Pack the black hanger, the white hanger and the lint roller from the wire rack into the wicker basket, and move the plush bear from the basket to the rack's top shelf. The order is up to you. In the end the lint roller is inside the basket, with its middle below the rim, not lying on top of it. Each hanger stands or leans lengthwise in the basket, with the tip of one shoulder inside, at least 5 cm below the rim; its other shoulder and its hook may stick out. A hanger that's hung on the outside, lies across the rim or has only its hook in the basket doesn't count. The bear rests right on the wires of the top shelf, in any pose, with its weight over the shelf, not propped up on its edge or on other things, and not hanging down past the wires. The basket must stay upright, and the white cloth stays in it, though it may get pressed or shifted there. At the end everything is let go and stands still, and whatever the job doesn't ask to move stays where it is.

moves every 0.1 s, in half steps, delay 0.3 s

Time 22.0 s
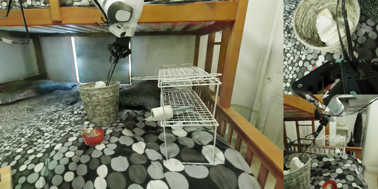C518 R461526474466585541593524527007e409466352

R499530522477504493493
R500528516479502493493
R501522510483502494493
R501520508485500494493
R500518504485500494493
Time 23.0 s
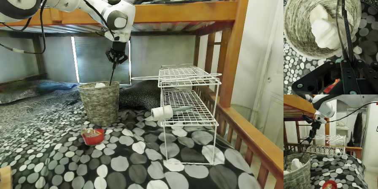C518 R457535483471591530595526514007e410474363

R504506497491496493493
R505502495491496493493
R505500495491496493493
R505500495493496493493
R505500495493496495493
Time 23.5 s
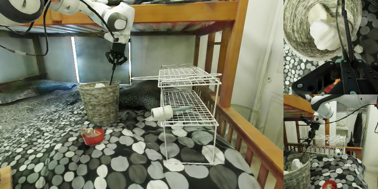C518 R457537484471591529596527512007e411476365

R503500494493496495493
R502500496494496497493
hold
hold
R502502498
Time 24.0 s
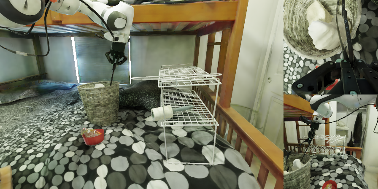C518 R457537483473593526596525513007e410477365

R500502496
R500500496
hold
hold
hold
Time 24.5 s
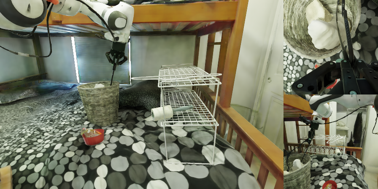C518 R457537483473593524596525513007e411478366

hold
R500498498502500500538
R500498498502500500538
R500498498502500500535
R498498498502500500526
R496498500502500500518
R496498500502500500509
R496498500
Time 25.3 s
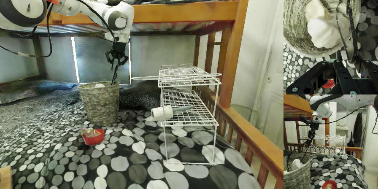C518 R458537483473593524596525513035e411478366

R496498500
R496498500
hold
hold
hold
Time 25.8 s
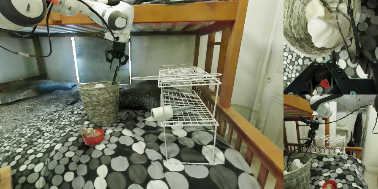C518 R458537483473593524596525513045e411478366

R500500504
hold
hold
hold
hold
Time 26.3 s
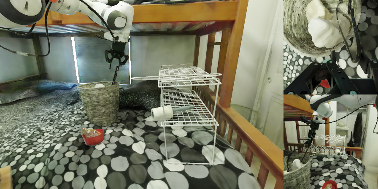C518 R458537483473593525596524513045e410477365

R505472478
R509444455
R487432444502502498515
R457432436500502496515
R431440437501502494513
R410468457501504492520
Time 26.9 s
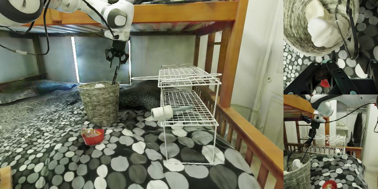C518 R459532480474593526596523513047e408473362

R400492474501504490516
R397512486499506488513
R423520489497508490500
R436532500497508490513
R444540511499508488513
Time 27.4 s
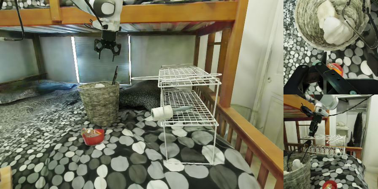C518 R444524475477593530597519514076e400462353

R445548524501508488512
R455540521501508490500
R460544528501508490500
R468548534501508490500
R469556545501508488500
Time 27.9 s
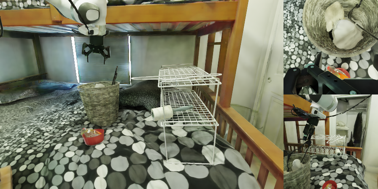C518 R430531479483593531598514513088e393459349

R475548541501506490500
R480556550501506492500
R487562559501506492500
R490572567501506490500
R495562560501504492500
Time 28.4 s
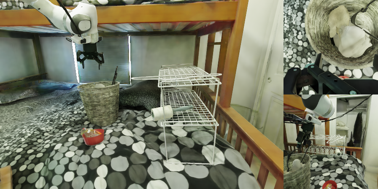C518 R422540484487593534599509513088e391459351

R496564566501504492500
R500564570503504494500
R501566577503504494500
R503558573503504494500e496552568
R508554571503504494500e496552568
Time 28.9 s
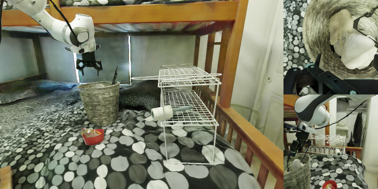C518 R419552492491593535599505513088e391463358

R510546570502504496500
R508538565
R509532559502504498500
R510528556
R508524551
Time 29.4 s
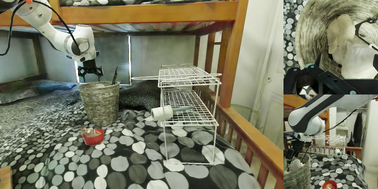C518 R418562499493593536599502514088e391469365

R508522547502502498500
R509520545
R509520543e488536537
R507520543e486536537
R505516541
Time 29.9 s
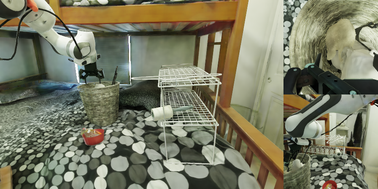C518 R418566503493593537599501514088e391472369

R504512537
R504506533
R507504529
R507504527
R503502525
